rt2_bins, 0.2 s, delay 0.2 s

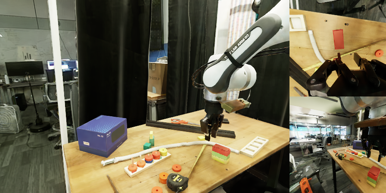R 419 -166 103, 1 1 -100, 12 99 1, 39. Camera 129 478 448, 72 -66 -24, -68 -73 -3

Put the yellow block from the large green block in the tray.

0 149 136 128 128 128 112 134
